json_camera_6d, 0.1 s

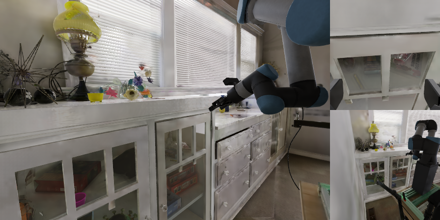R 265 -7 831, -48 49 73, 80 -10 59, 85. Camera 421, -2 -99 -11
{"arm": {"position": [0.265, -0.007, 0.831], "rotation": [-0.360, -0.868, 0.342, 0.799, -0.096, 0.594], "gripper": 0.085}}

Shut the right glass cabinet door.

{"arm": {"position": [0.276, -0.032, 0.796], "rotation": [-0.456, -0.842, 0.289, 0.676, -0.116, 0.728], "gripper": 0.085}}
